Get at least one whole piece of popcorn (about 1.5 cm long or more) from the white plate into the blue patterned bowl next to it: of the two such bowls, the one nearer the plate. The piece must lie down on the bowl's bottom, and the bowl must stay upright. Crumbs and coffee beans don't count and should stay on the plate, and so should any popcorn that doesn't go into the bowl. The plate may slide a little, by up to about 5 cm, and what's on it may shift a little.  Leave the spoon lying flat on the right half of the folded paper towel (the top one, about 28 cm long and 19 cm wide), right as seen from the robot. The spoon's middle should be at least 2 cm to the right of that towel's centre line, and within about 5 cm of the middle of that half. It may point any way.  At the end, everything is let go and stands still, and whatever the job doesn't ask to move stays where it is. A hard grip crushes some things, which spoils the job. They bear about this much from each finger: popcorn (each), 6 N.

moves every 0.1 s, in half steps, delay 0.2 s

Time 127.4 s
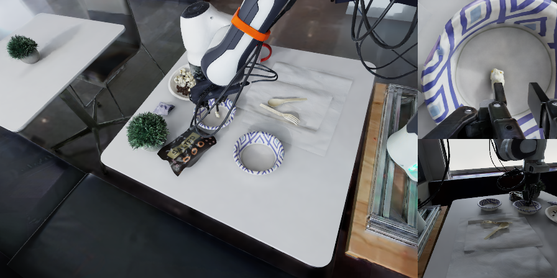C556 R480659387499600501403499478027e567519357

R576444504500456497500
R592462507500454497500
R602482506499450496500
R604494506499448499500
R602500506500446500500
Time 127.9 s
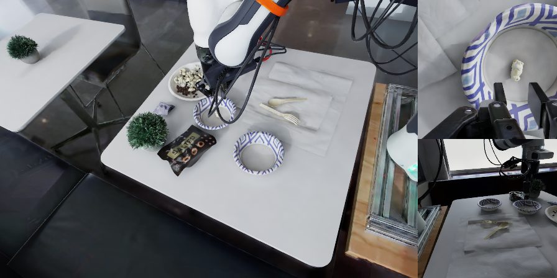C556 R489648389500600500411500454027e577511355

R596502505500446503500
R593502505500446503500
R589500506500446503500
R587500508501446504500
R587498508500446506500
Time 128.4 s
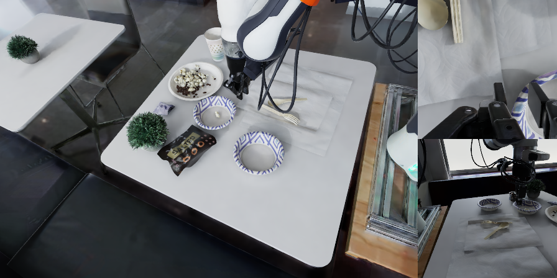C556 R508649391502600500433501426027e586505354

R587498508500446506500
R587498508500446506500
R585498508500448506500
R580498506500452506500
R555496505500466506500
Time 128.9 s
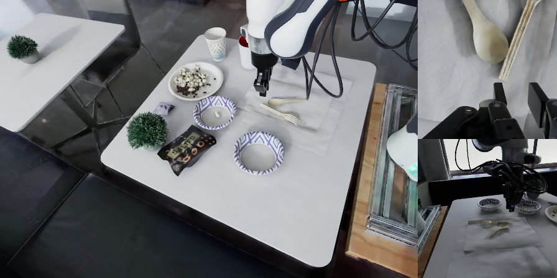C556 R525650393503600500464501407027e594502351

R546494507501470507500
R539494508501472507500
R538494509501474507500
R526494509500484506500
R522494510500484506500
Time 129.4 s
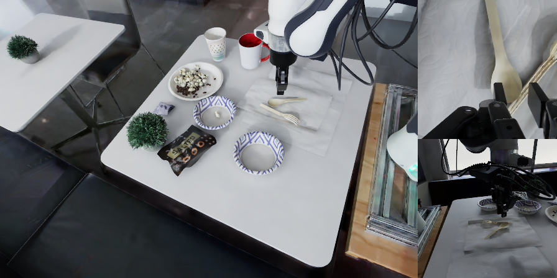C556 R538651393503600500489500401027e599500348

R516494509501484507500
R515494511501484507500
R515494511501486507500
R511494512500490506500
R509494513500492506500
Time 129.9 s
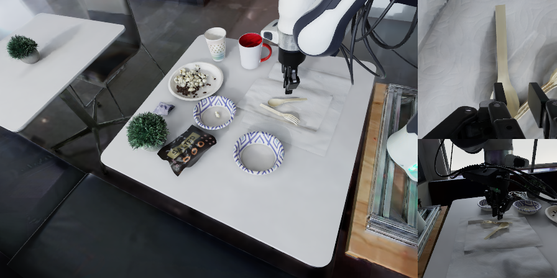C556 R543651394503600500502500400027e602499347

R509494513501494507500
R511496512501496507500
R505494512501498507500
R499494511
R494492511503502506500
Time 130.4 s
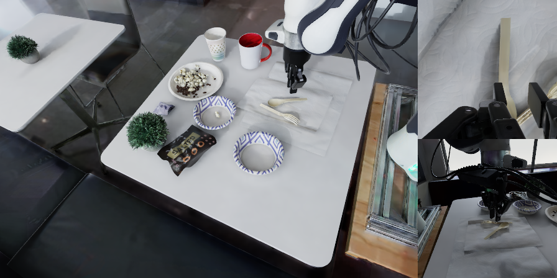C556 R546651394502600499509499400027e603499346

R492494509503504506500
R492494509501504504500
R492494509501504504500
R492494509
R494496505
